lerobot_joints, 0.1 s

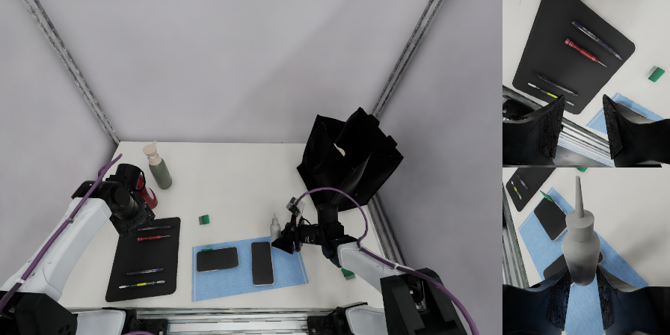R joints 10 78 26 10 -53 -7, 247 -125 80, 30 87 -40, 77 -46 -44, 33. L joints -5 81 70 -65 -14 -42, 267 304 151, 26 21 -94, 64 -77 0, 49. Camera -49 -19 842, 62 -3 -79, -2 -100 2
{"right_j1.pos": 10.4, "right_j2.pos": 78.4, "right_j3.pos": 26.4, "right_j4.pos": 10.3, "right_j5.pos": -53.1, "right_j6.pos": -6.9, "right_grip.pos": 39, "left_j1.pos": -4.5, "left_j2.pos": 81.3, "left_j3.pos": 70.4, "left_j4.pos": -65.2, "left_j5.pos": -14.2, "left_j6.pos": -42.5, "left_grip.pos": 57}

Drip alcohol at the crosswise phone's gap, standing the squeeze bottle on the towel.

{"right_j1.pos": 4.7, "right_j2.pos": 84.5, "right_j3.pos": 21.2, "right_j4.pos": 33.0, "right_j5.pos": -62.5, "right_j6.pos": -16.4, "right_grip.pos": 0, "left_j1.pos": -4.5, "left_j2.pos": 81.3, "left_j3.pos": 70.4, "left_j4.pos": -65.2, "left_j5.pos": -14.2, "left_j6.pos": -42.5, "left_grip.pos": 58}
